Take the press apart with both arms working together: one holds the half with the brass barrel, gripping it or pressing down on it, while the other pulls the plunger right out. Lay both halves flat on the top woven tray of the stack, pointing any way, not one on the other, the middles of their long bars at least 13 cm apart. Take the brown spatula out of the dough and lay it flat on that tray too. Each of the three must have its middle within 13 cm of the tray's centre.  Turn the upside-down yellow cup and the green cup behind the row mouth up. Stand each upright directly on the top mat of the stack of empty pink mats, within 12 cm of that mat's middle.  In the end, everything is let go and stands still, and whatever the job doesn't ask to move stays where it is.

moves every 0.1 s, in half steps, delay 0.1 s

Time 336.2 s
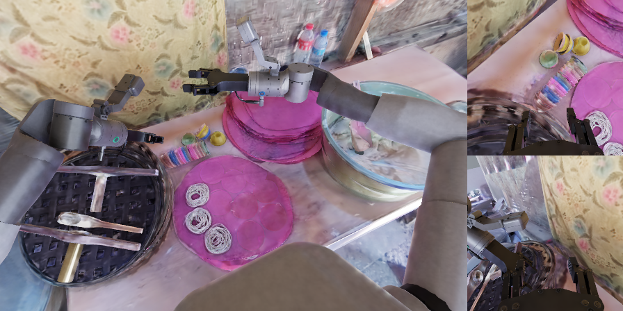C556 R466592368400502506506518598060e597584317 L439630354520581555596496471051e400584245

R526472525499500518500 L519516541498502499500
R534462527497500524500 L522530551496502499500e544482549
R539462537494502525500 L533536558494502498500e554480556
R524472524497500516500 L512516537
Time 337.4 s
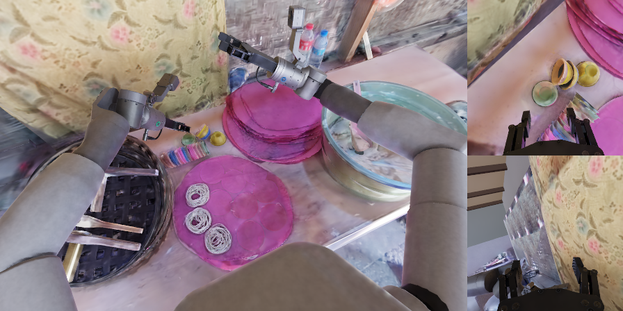C556 R487575385410456506493528596072e595595318 L452650380522583551595494469051e424586269

R500488500 L506524516
R502488501 L506526514
R502486501 L504520514
R500486500 L503516511
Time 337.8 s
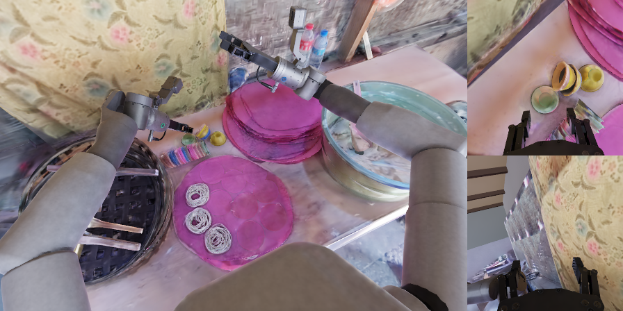C556 R487575386411455506493528596072e594595318 L453655383522583551595494469051e428589272

R500492500 L503514509
R500496500 L502512509
L502510509
L502512509
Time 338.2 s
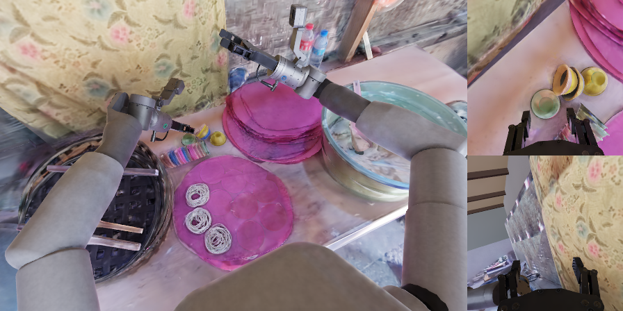C556 R487574386411455506492528596072e594595319 L454658385522583551595494469051e431590273

L502508507
L501504502
hold
hold
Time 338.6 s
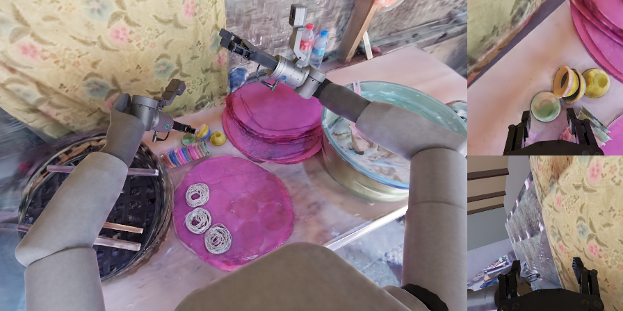C556 R487574386411455506492528596072e594595319 L454659386521583551595494469051e433592274

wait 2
L502518509
L504534514501500502500
L503538511
L502530509
L500524506502498501500
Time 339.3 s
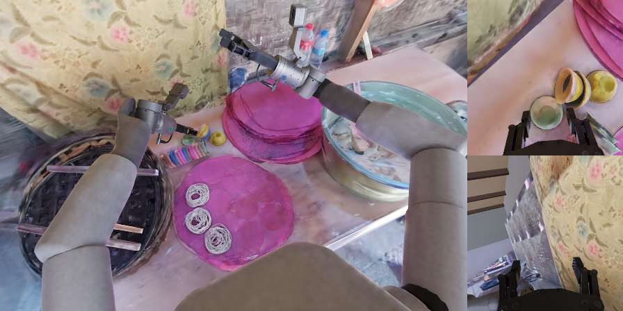C556 R487574386411455506492528596072e594595319 L455665388521583552595495469051e437595276

L501520504e502516501
L504514501
L504512501
L503512503
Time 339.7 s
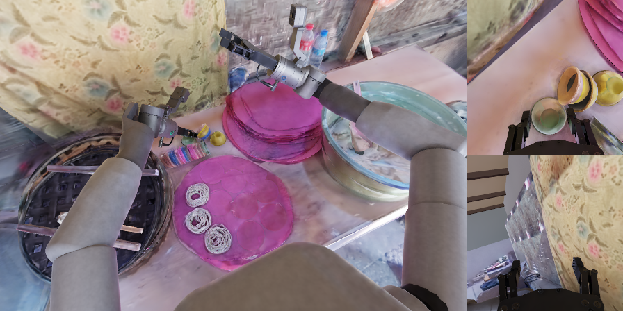C556 R487574386411455506492528596072e594595319 L455668389520583553595496470051e439598276

L501514502
L499514502
L500510500
L500504500500500500494
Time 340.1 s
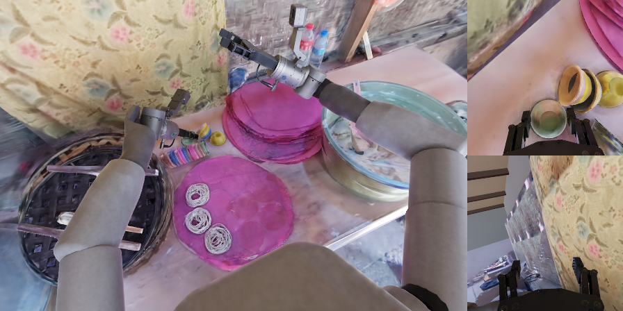C556 R487574386411455506492528596072e594595319 L455671389520583553595496470051e440600277

L500500500500500500494
L500500500500500500488
L500500500500500500488
L500500500500500500488
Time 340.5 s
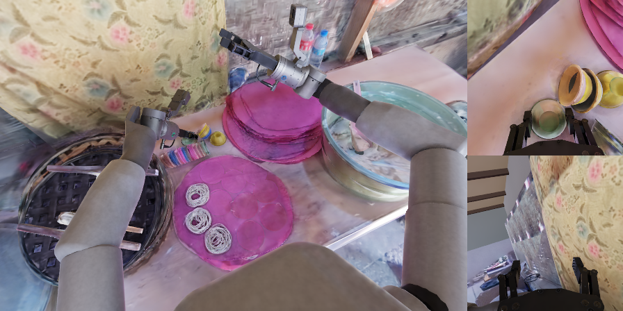C556 R487574386411455506492528596072e594595319 L455671389520583553595496470047e440600277

L500500500500500500494
L500500500500500500494
L500500500500500500494
L500500500500500500504
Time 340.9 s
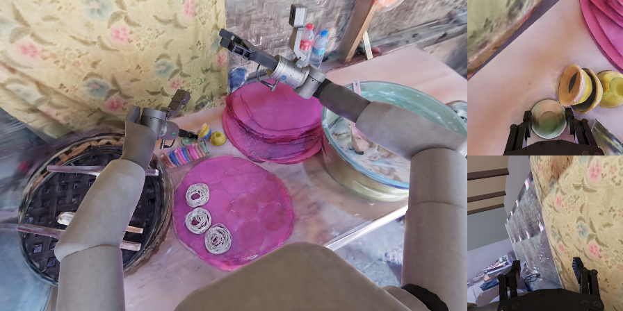C556 R487574386411455506492528596072e594595318 L455671389520583553595496470047e440599277

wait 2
R515486505496500507500 L498474499
R530472511492500514500 L497450497
R536474513489500516500 L494426500
R532478512490500514500 L496420501
R523484507493500510500 L498434501
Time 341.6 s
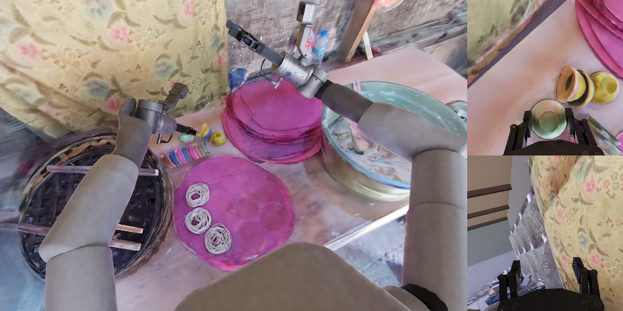C556 R492569387415448508490531594072e595596318 L455664388520583552595496470047e437596276

R512492502 L501434502504500493500
R502500499 L506428500504500487500
L506426502502500486500
L514426502505502476500
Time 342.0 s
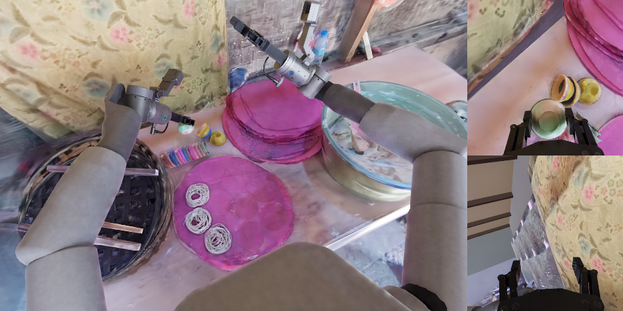C556 R494567388418444510488534593072e596597318 L455650388525581553595490470047e434589274

L520424504508500467500
Re501512498 L510446503505500476500
Re501514498 L514446502505500476500
L520432502505500468500
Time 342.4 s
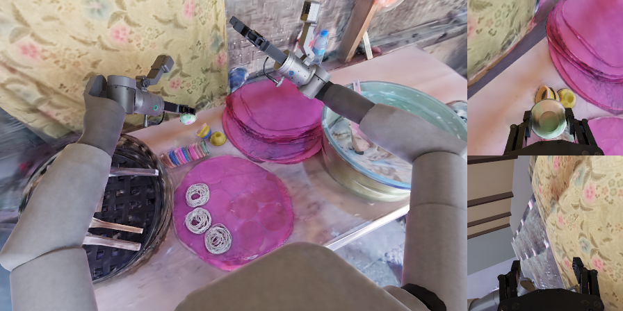C556 R494566388418444510488534593072e596598317 L459638388540573555591474468047e431587273

L510448501505500476500
L510448503505500476500
L516434501505500468500
L510452501503500476500
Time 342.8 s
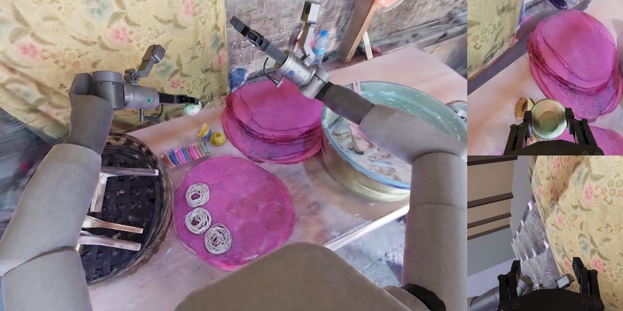C556 R494567388418444510488534593072e596598317 L464627388554562557584457466047e429586272

L508452500503500476500
L516438501505500468500
L512454502505500476500
L508456500503500476500
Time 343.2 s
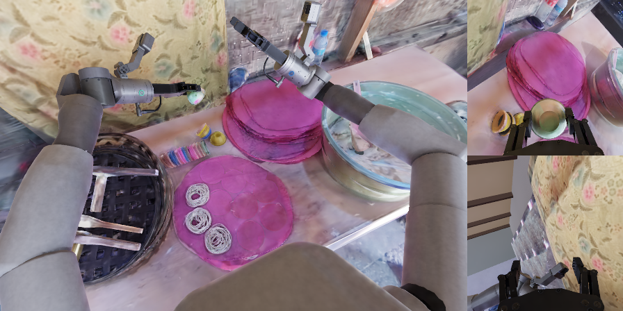C556 R494567388418444510488534593072e596598317 L467616388565549558574443465047e428587271

L519438499503500468500
L510454501505500476500
L510454501505500476500
L519440499503502468500
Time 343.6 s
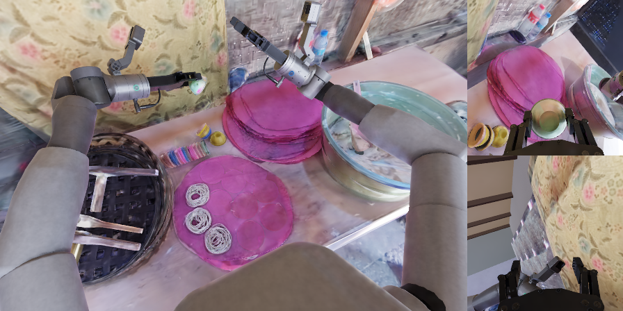C556 R494567388418444510488534593072e596598317 L470606388573534559563432463047e427588271

L513454500503502476500
L513456500503500476500
L521438500505500468500
L513454500505500476500
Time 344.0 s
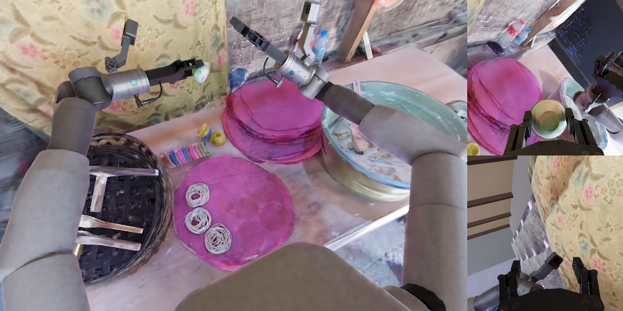C556 R494567388418444510488534593072e596598317 L473597388578520559550423461047e427589271

L513454500503502476500
L517438499503502468500
L515454498505500476500
L515462498504500478500
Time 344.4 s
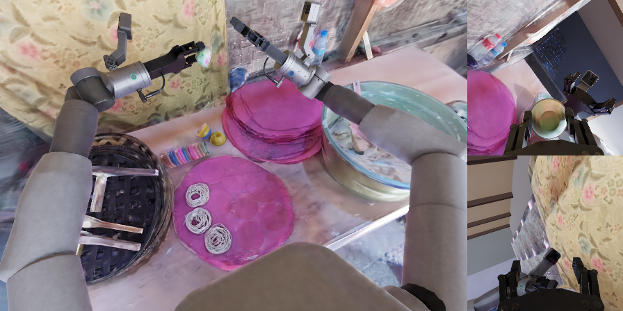C556 R494567388418444510488534593072e596598317 L476584389581500559531415458047e427592271

L513454500504502474500
L513452500503502476500
L508472500502500486500
L507478498503500490500e504520501
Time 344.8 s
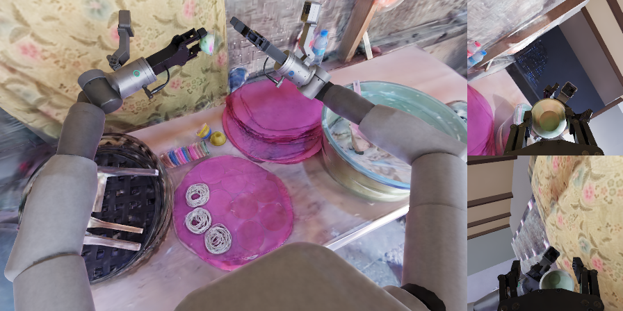C556 R494567388418444510488534593072e596598317 L479576389580486559518412456047e427595271

L507476498502500488500e505522504
L509470497503502484500
L509478498503502489500
L507480498501502490500
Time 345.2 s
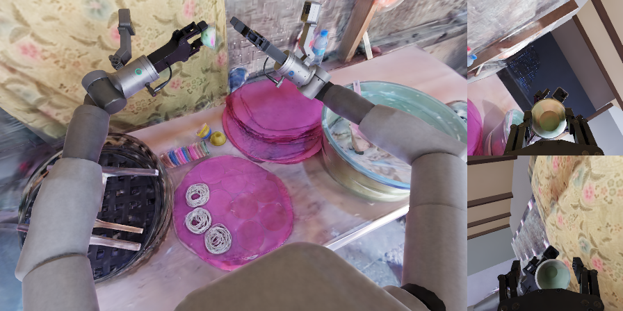C556 R494567388418444510488534593072e596598317 L480572388579480558511412454047e428597272

L504482499500500492500
L504484501502500492500
L504484499502500492500
L504488499500500494500e510516503
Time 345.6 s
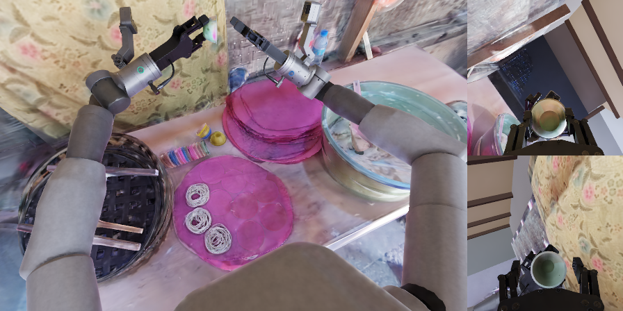C556 R494567388418444510488534593072e596598317 L481569388577475558506412453047e428598272

L502494499e508514502
L501492498
L501496498
hold
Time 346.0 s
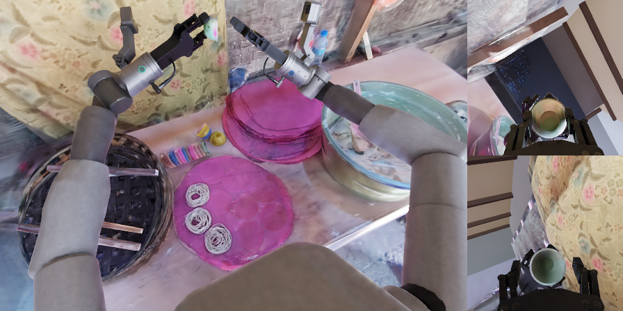C556 R494567388418444510488534593072e596598317 L482568388577473558504412454047e429600272

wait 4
R482504499
R468506497
R468506497
R475504499
R477502499
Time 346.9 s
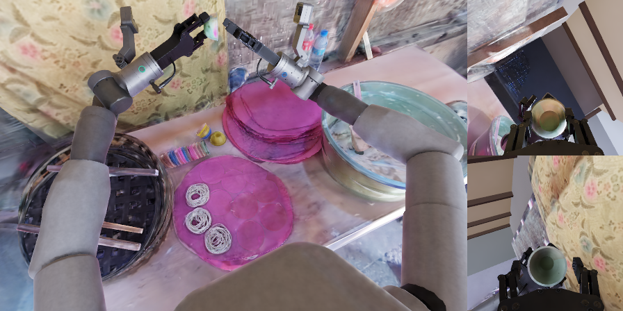C556 R490567388418444510488534593072e594599319 L482568388577473558504412454046e429600272

R478502498
R486502498
R488502498
R486502498
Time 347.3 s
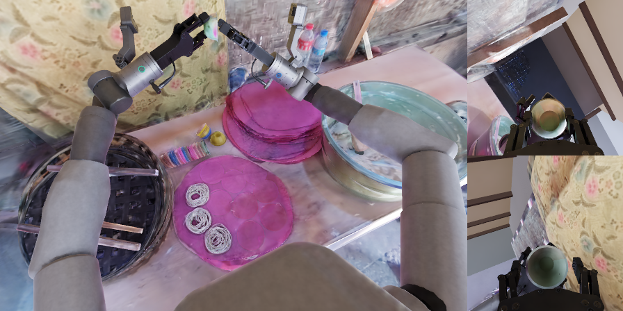C556 R486567387418444510488534593072e592599319 L482568388577473558504412454046e429600272

R482502497
R482502499
R487502500
R494500500500500500494
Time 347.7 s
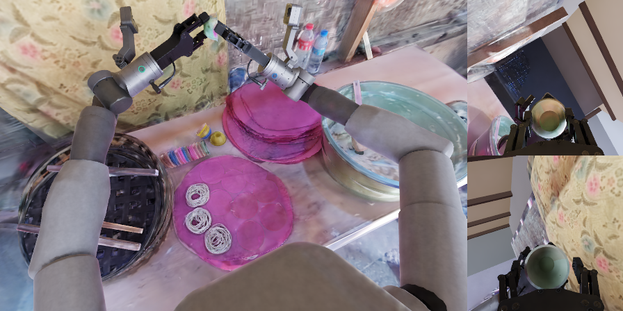C556 R484568387418444510488534593072e590599320 L482568388577473558504412454046e429600272

R498500499501500498494
R498502499501500498488
R498502499500500500488
R498504499500500500488
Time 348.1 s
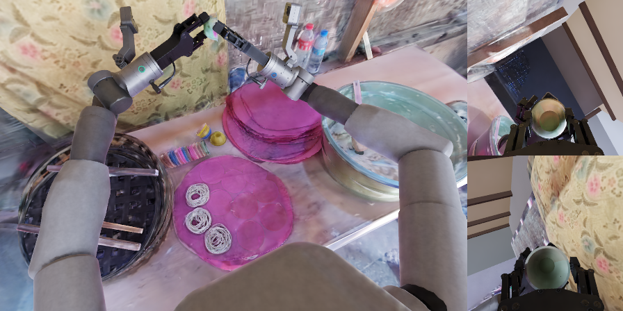C556 R483567387418444510488534593061e590599320 L482568388577473558504412454046e429600272

R498502499500500500488
R498502499500500500494
R498504499500500500494
R498504499500500500494
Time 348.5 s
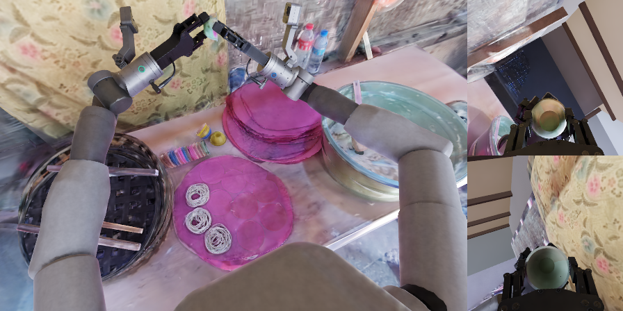C556 R483567387418444510488534593058e590599320 L482568388577473558504412454046e429600272

R498502499500500500504
hold
hold
L500500500500500500514
L500500500500500500512
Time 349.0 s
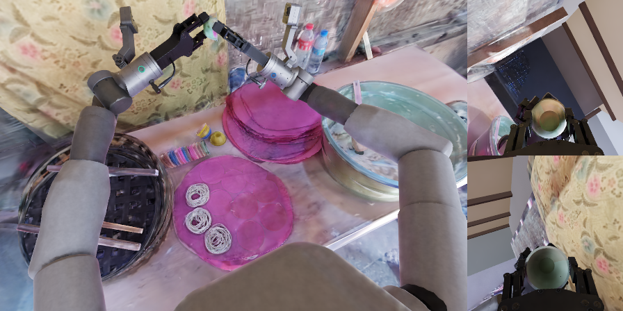C556 R483567387418444510488534593058e590599320 L482568388577473558504412454048e429600272

L500500500500500500508
hold
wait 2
R532502505 L472500496
R560504510501502498500 L443502493501500502500
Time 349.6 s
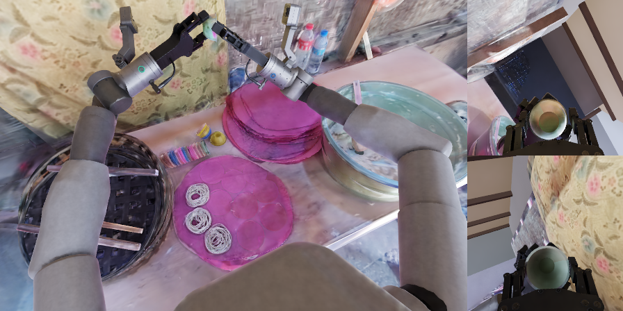C556 R484567387418444510488534593058e591599320 L481568388577473557504412454057e429600272

R563524525494508486500 L449524495502498520500
R550544529489512476500 L478544496502496534500
R528528517493508483500 L495528496501498523500
R524530518493508481500 L502528494503500524500
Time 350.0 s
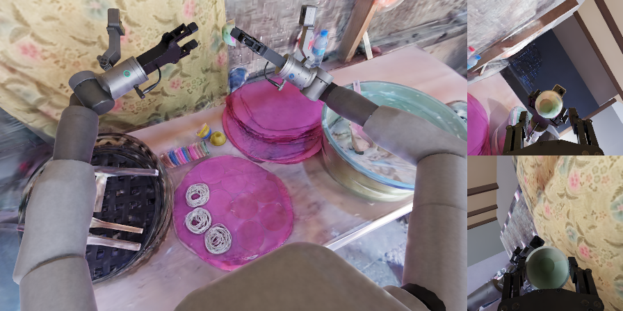C556 R494573391413453517497539592058e599597316 L474574387580483558516413453057e426597271

R524548526490512472500 L508542494504500535500
R523532521493510481500 L506528495501500523500
R521530519491510481500 L506526495504500522500
R524548526488514471500 L508544494505498533500
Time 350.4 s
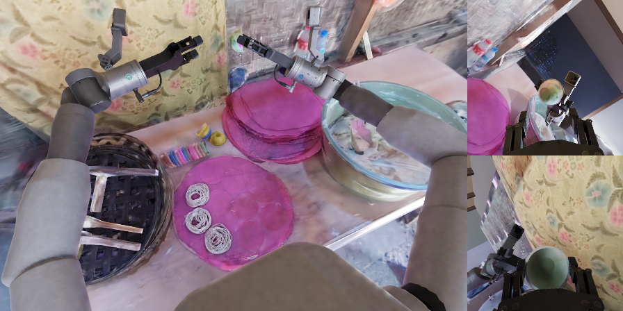C556 R498580395409466524508543590058e604595313 L475580386582496558530418452057e425596270

R523528520493510481500 L506528495501498523500
R521528519493508481500 L506528493501500523500
R525548526488512471500 L506542493505500533500
R523530521493510483500 L505528497504500522500
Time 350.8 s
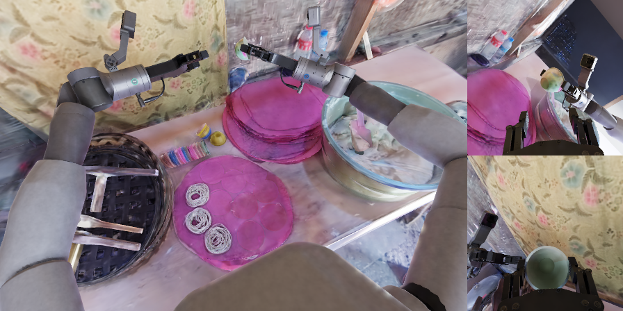C556 R502591401407488534525548584058e608593311 L477590385580513558547427450057e422594268

R521528519493510483500 L506528495501500523500
R527548527488514471500 L506544495502498534500
R521528519493508481500 L506526495503500524500
R520526518495508482500 L508528494503500524500
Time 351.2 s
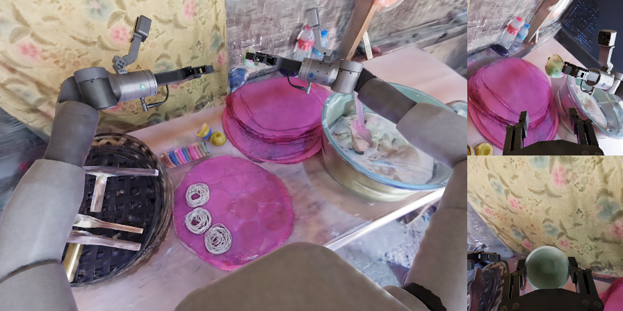C556 R507599406409505542539548578058e610591309 L478598384576527559560438450057e421593267

R529550529490514472500 L506542495505500533500
R521530521493510481500 L507528496504500522500
R521528521493510481500 L506528495501500523500
R529546529487514473500 L506542495503500532500
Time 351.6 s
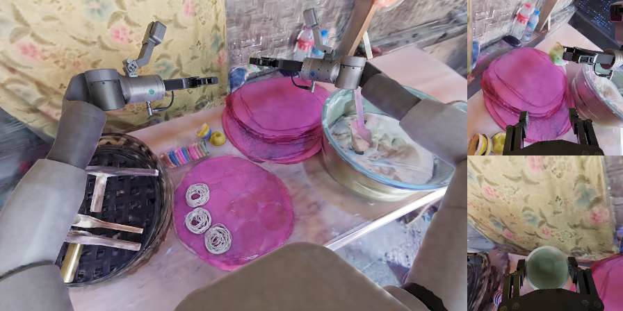C556 R511607410415521548552546572058e610589309 L479605383570539560571451449057e420592267

R519528520491508483500 L506528495503500524500
R517528520493508481500 L508528494503500524500
R527548529490514472500 L504542495505498533500
R519530520493510481500 L508528494502500521500
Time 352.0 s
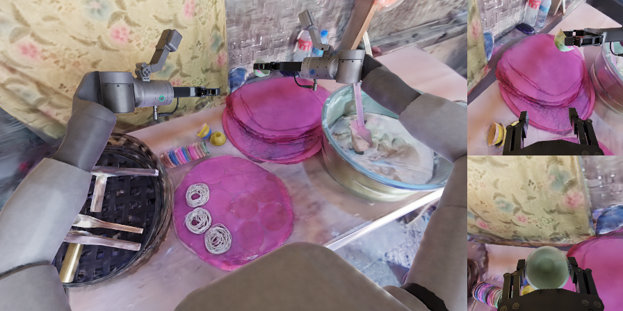C556 R516616415424539552565541564058e607588311 L480613382560551561579467449057e420590266

R519528520493508481500 L508530494501502523500
R529548529488512471500 L506542495504500535500
R517532520491510481500 L512530493501502523500
R516530522493510481500 L514536496501502523500
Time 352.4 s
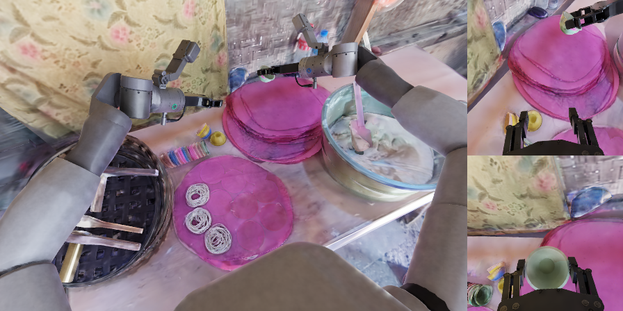C556 R521624420436554554576534556058e603586313 L481621381550561562584484448057e420589267

R529546528490512472500 L508554500505498533500
R517530520493508481500 L514540496501500523500
R515524519494508486500 L515544498501502517500e516496509
R525536522490512478500 L508560509501500523500
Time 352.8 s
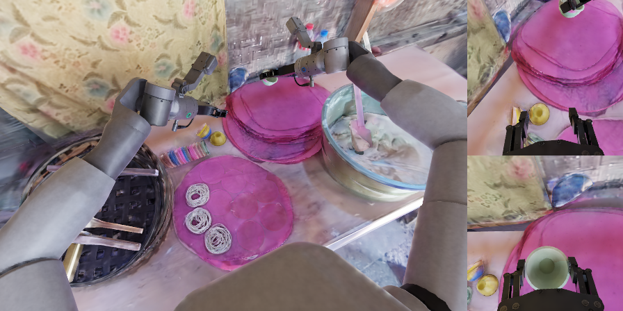C556 R525632424448566555584525549058e597585317 L483629381538567563586499449057e423589269

R519538520490510478500 L513564506501502523500
R516540522491510481500 L513560512502500515500
R524552524492510479500 L509570517499500510500
R523556521492510479500 L511572518500500508500
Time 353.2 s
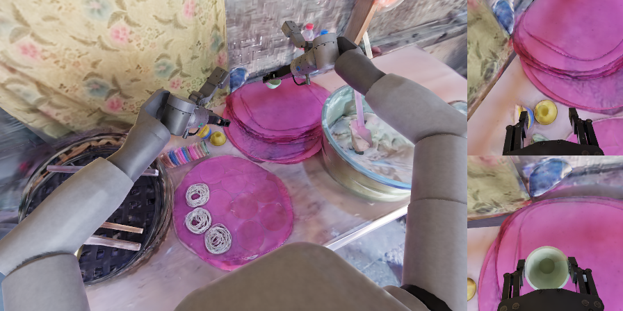C556 R529638428461575554589516541058e590584320 L485639383530571564585511449057e427590271

R517556513494508484500 L510568522
R510554507497504491500 L510568522
R509550505496504493500 L507562519
R505534504 L504542514
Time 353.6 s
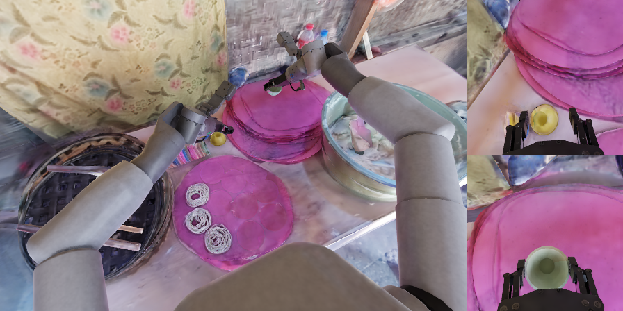C556 R533651431473581552593507536058e581587323 L487654387527572564585514449057e433596274

R501530502 L500518506
R501530502 L499504502e504512501
R502532501 Le502512501
R500526500
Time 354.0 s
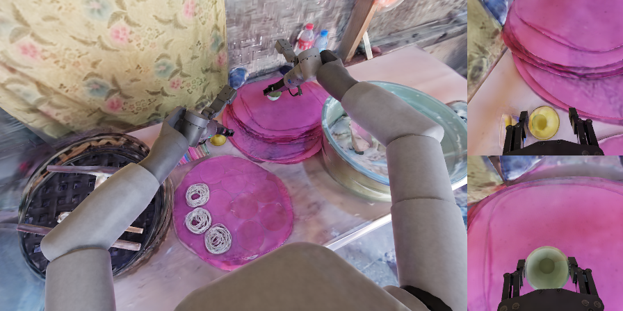C556 R533657431475582551593507535058e579590323 L488658388527572564585514449057e436599275

R502518499
R502514501
R500514500
R502516501
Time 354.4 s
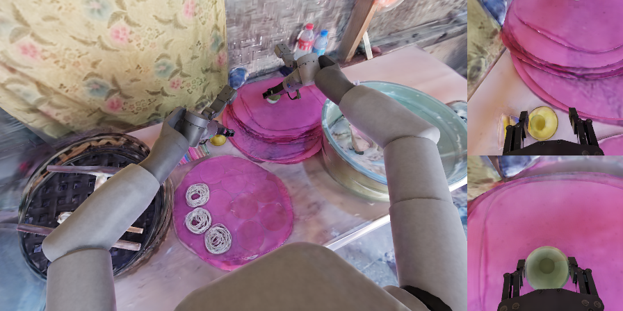C556 R533660431475582551593507535058e578591323 L488658388527572564585514449057e436600275

R500516500
R500512500
R500506500500500500515
R502502501500500500515
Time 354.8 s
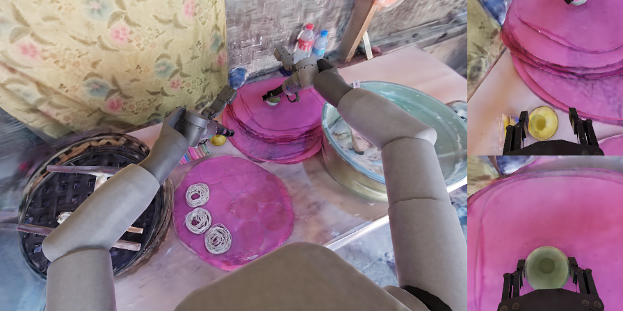C556 R533663431475582551593507535060e578593324 L488658388527572564585514449057e436600275

R502500501500500500511
hold
hold
hold
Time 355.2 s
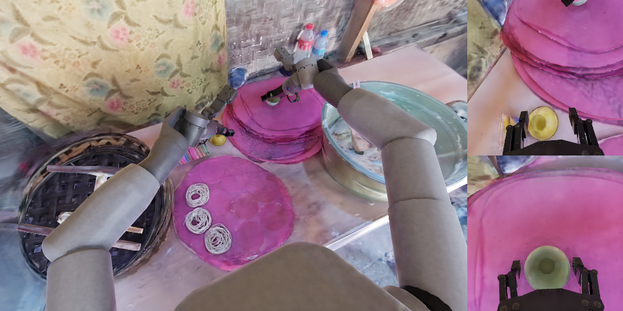C556 R533663431475582551593507535072e578593324 L488658388527572564585514449057e436600275

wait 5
L505520512
L508540523501498502500
L511546518
L509538511
L504532507
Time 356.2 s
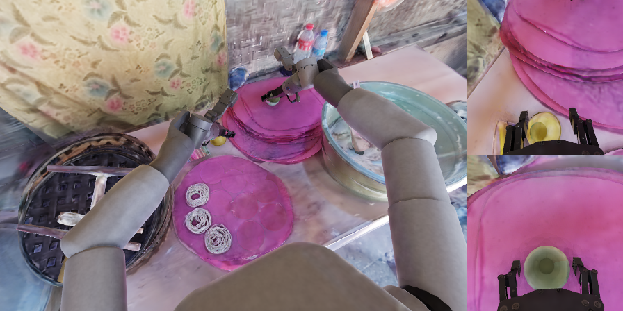C556 R533663431475582551593507535072e578593324 L488664392526572565585515450057e440602277

L505532504
L504522499
L505510497
L506502493
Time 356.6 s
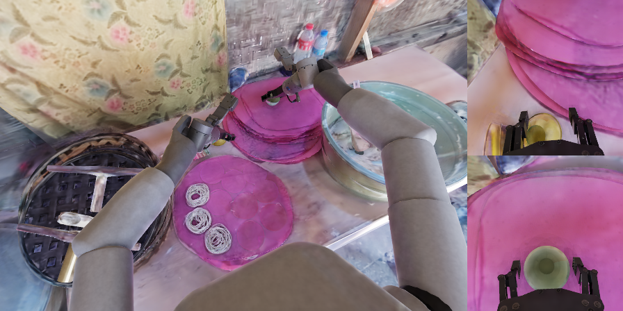C556 R533663431475582551593507535072e578593324 L488670393526572565585514450057e443605277

L505502489
L508502481
L507500477
L509500476e474516488
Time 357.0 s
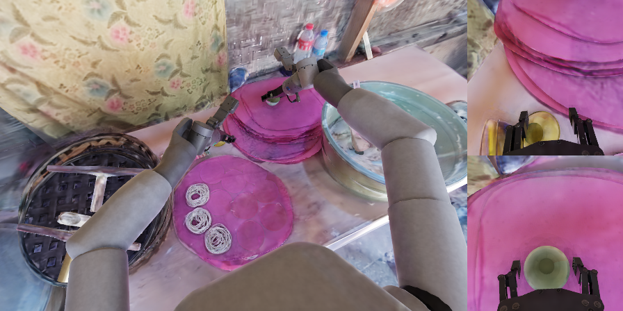C556 R533663431475582551593507535072e578593324 L489670390525572565585515450057e440606276

L509500476e476518489
L501498482492498498500
L489496488486498498500
L482490497488498498500
